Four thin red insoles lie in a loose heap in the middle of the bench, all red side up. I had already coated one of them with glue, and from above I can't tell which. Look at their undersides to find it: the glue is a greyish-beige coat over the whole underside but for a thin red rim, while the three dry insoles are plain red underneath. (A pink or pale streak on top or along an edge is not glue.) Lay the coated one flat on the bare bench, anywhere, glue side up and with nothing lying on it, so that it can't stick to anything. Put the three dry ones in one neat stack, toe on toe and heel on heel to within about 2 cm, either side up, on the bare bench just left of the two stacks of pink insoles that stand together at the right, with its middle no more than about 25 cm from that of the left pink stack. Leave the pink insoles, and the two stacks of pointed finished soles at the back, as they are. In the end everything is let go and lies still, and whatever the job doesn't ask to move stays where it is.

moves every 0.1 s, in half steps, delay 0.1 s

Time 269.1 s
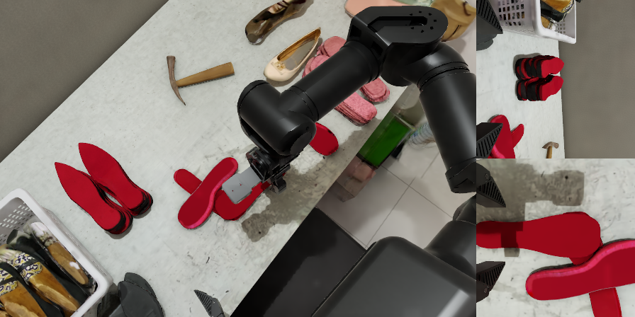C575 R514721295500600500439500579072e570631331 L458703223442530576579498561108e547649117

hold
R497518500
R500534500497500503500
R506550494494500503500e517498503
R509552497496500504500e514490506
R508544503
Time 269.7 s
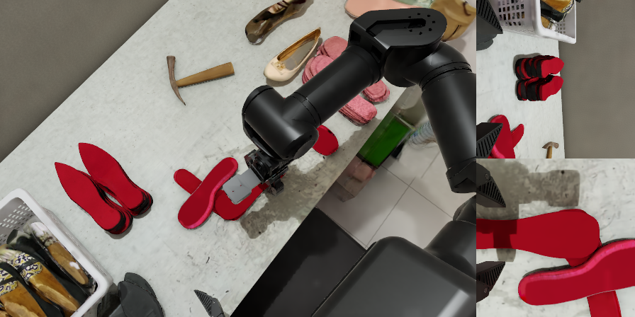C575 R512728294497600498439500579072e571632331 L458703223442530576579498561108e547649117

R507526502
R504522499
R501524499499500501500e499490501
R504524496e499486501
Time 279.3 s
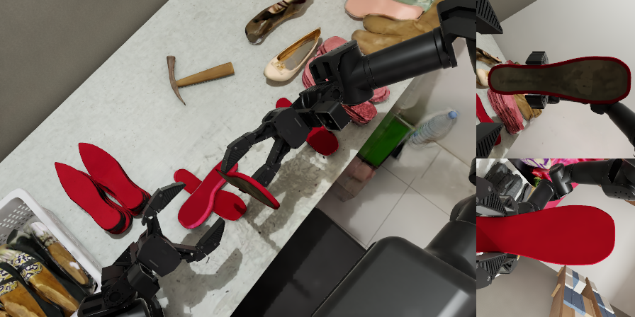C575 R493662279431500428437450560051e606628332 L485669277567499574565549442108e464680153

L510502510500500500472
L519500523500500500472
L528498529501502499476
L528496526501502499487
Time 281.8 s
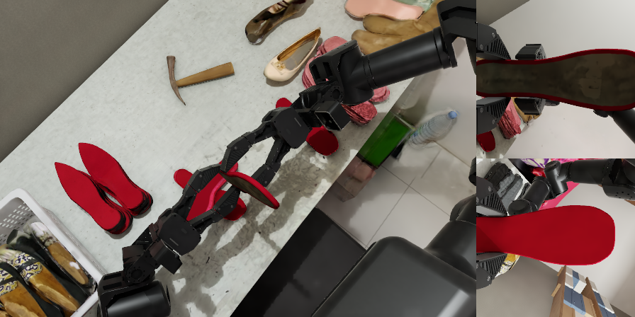C575 R493662279431500428437450560052e606628332 L494670286567500574565549442049e466683160

R500500500500500500521
R500500500500500500509
hold
hold
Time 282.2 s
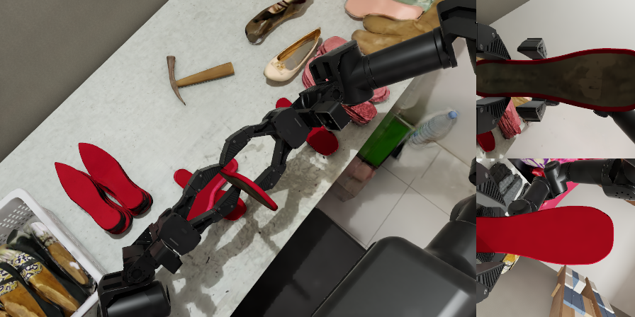C575 R493662279431500428437450560074e607627331 L494670286567500574565549442049e466683160

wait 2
R519502523 L489500488
R540502545 L478500477
R541516558504504490500 L467508468498500507490
R536526552509504483500 L461514465495500513490
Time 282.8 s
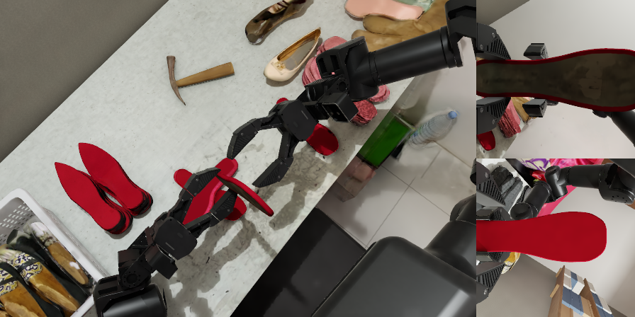C575 R498662284432501427436450559075e609627331 L491669284567500574564550441049e465682158

R510534534515504478500 L460520466492500521490
R490544518519504471500 L463526469488500528490
R481542507521502469500 L465528472488502534490
R481540507521502469500 L464526474488502536490
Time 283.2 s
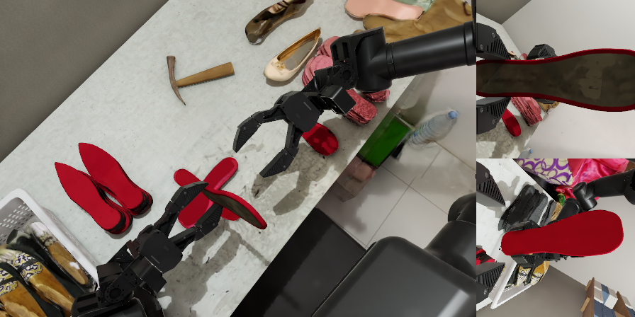C575 R500672289433523430428457555075e616624329 L484674277567516573555555438049e460676153

R480542505521504469500 L462528475485504536490
R477542505522504471500 L464528474485506536490
R479542504523504469500 L464528476486506535490
R479542501523502469500 L465528475485508536490
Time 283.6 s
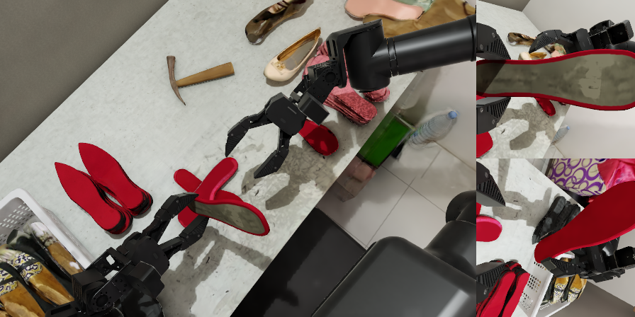C575 R496683291439549437421467551075e615620329 L477681272562540568538561430049e454669150

R479540501522504471500 L467530477485508536490
R479544501522504471500 L467528477486510535490
R479544501523504469500 L467528474484510532490
R477544499523506469500 L465528475482512534490
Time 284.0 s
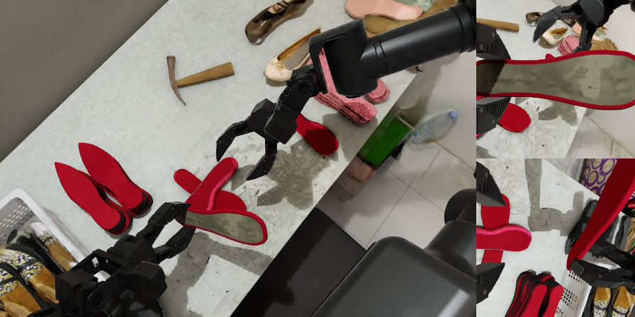C575 R492694292451571449416478550075e606615332 L470687266553561558518559422049e449664151

R477544499525506471500 L465528475482512534490
R479546501525506471500 L467528477484512532490
R479546501525506471500 L465528475482514531490
R477548502525506471500 L467528474482516531490
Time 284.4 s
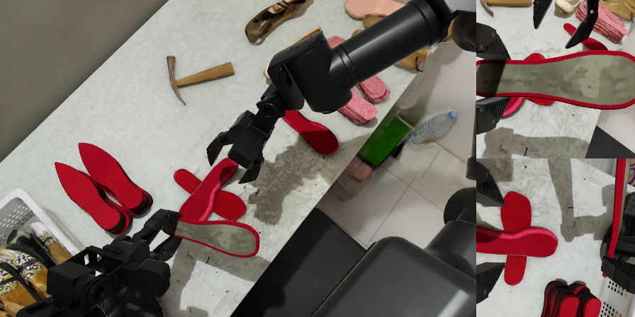C575 R488704293467588465415488552075e587609334 L463693261541580545497550414049e445660154

R477548502526506472500 L467528477481516529490
R477548502526508472500 L468528478481516529490
R479550501526508472500 L468528478480516528490
R479550501526508472500 L467528477480516528490e481474526
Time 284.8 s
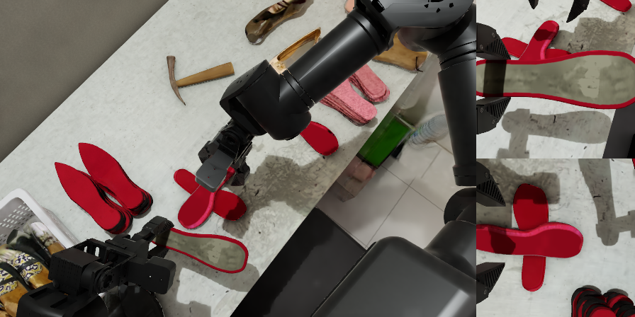C575 R485714294484598484417496556075e563606329 L456699255526592529477535409049e443658159

R483544500522506476500 L467528477478518526490e478468526
R483536500519506482500 L462528472477518528490
R490522501512504489500 L467536477477516525490
R494508497 L472540480478516521490
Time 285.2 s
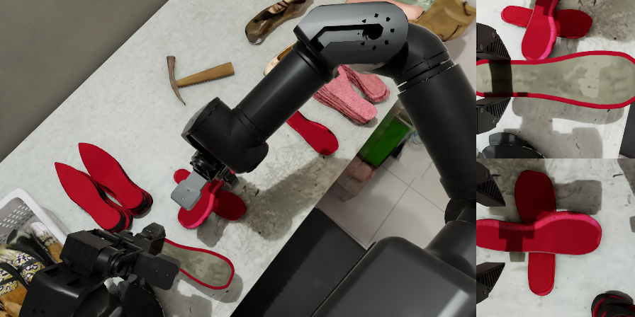C575 R481722295499600499419500559075e544608320 L449705250510599511461514409049e440655165

L482556484484510515490e490484518
L488568490490506510490e490484510
Re506510506 L488556487491504505490
Re506512506 L494556494
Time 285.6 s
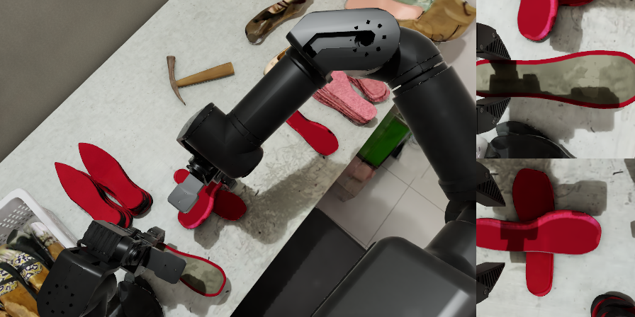C575 R481723295500600501419500559075e542609319 L445716248501600501454501411049e439654169

L500562500
L504566493e501504504
L503546494e497496503
L496534496
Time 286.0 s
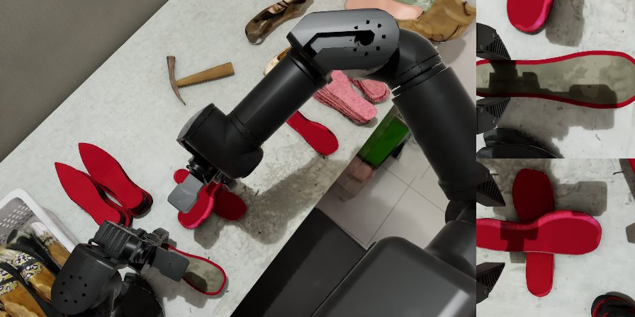C575 R481723295500600500419500559075e542610319 L446727248501600501453501412049e439655169

L494532497
L500532497
L503528497
L503522497
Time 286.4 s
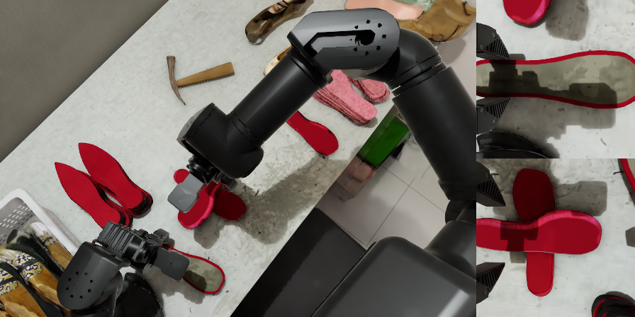C575 R481723295500600500420500559075e543610320 L445733247500600501454501411049e439656170

L503516497
Re506510506 L503516497
Re506512506 L501518499
R502500496 L503518497e498496504
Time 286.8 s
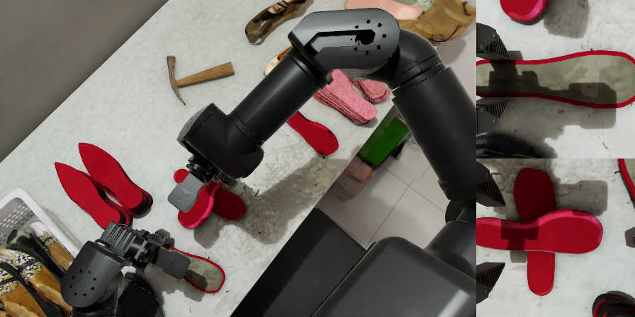C575 R481723295500600501419500559075e543611320 L445736248500600501454501411049e440656170

L503518497e497496506
L497510497
L494504497499498501526
L497500500499500501526
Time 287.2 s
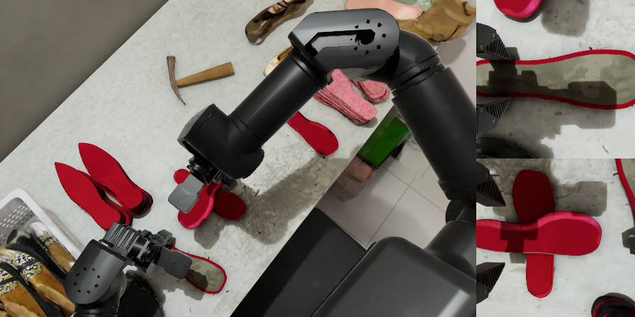C575 R481723294500600500419500559075e543612320 L445738247501600500454501411050e440656171

L499500499499500501522
L499502499500500500510
hold
hold
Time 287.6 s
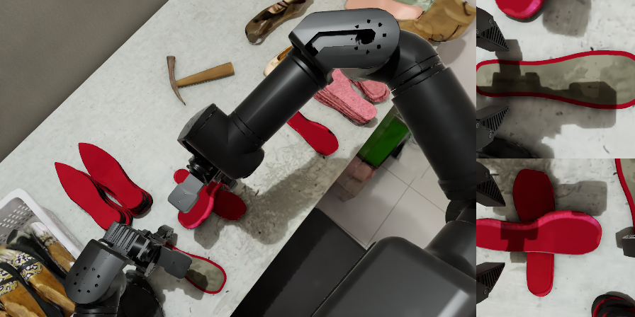C575 R481723295500600500420500559075e543612320 L445738247500600500454500411074e440656171

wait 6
L500468500
L500436500
L492402500
L486386491
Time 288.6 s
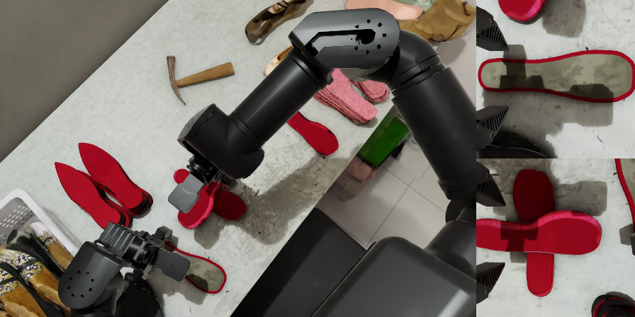C575 R481723295500600500420500559075e543612320 L445731246501600499454499411074e439654169

L476382478
L472386468
L472404468
L478418474e491448470
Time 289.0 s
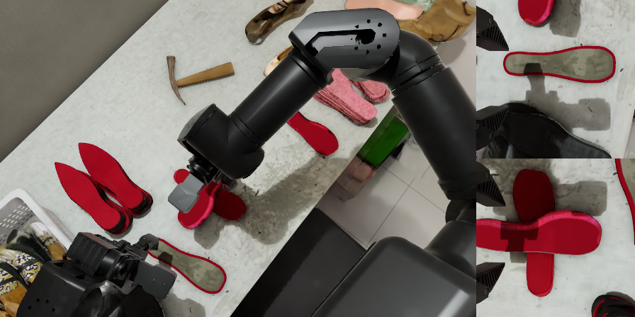C575 R481723295500600500420500559075e543612320 L441709240501600499454500411074e436645163

L488454487e493464484
L493484498
hold
hold
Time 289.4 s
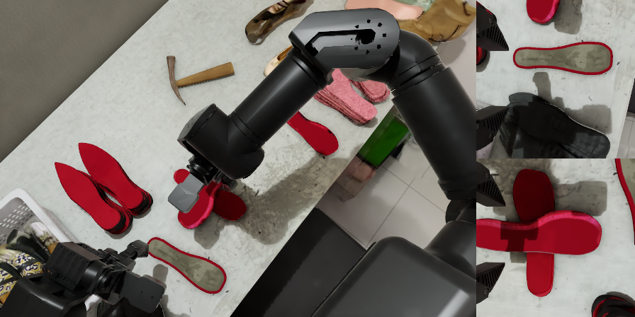C575 R481723295500600500420500559075e543612320 L439701237500600500454500411074e435640159

L501498501
L501498501
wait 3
R501524504499504499495
R504544510500508497495
R506538506500506497500
R504532502500504497500
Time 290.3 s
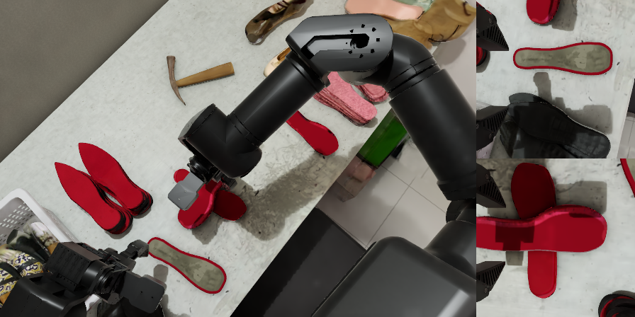C575 R482727296501600500421501562072e543615320 L439701237500600500454500411074e435639159

R501532504
R503534503500504500500
R504528502
R503522500500502497500
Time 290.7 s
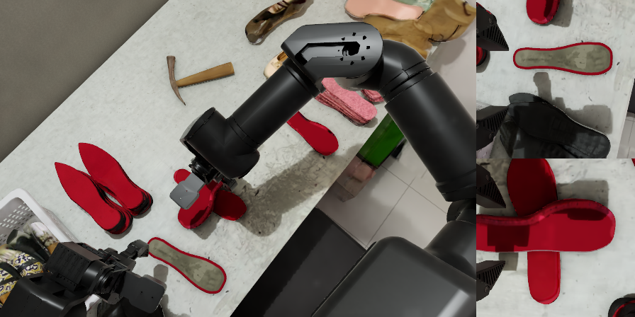C575 R482733297502600500423501564071e542619319 L439701237500600500454500411074e435639159

R500516500
R499514499e501522499
R500516500e504524502
R502516496
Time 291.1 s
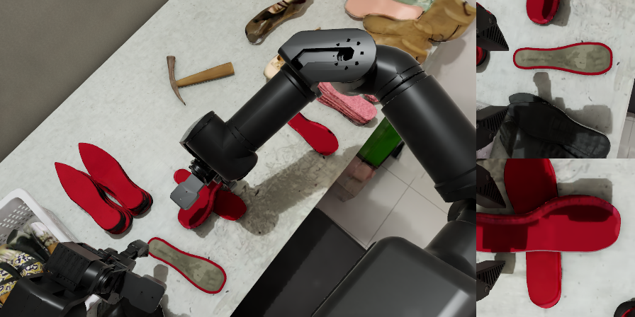C575 R482736297503600501423502564071e542622319 L439701237500600500454500411074e435639159

R500516500
R497510500
R499504499
hold
